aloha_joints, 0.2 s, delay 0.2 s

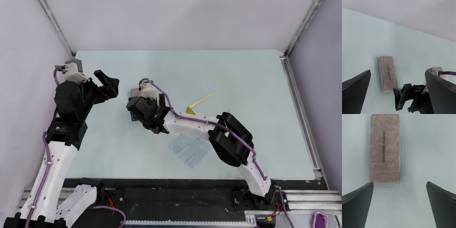R joints 60 125 98 -18 37 36, 351 130 94, 81 18 -56, 18 -98 -6, 87. L joints -6 52 53 -13 2 -23, 328 256 305, 97 -13 -21, -4 -92 39, 87. Camera -166 4 944, 50 3 -86, 1 -100 -2
[-0.104, 0.915, 0.917, -0.223, 0.030, -0.399, 1.00, 1.045, 2.186, 1.703, -0.306, 0.654, 0.624, 1.00]

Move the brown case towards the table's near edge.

[-0.104, 0.915, 0.917, -0.223, 0.030, -0.399, 1.00, 1.073, 2.316, 1.915, -0.453, 0.707, 0.647, 1.00]
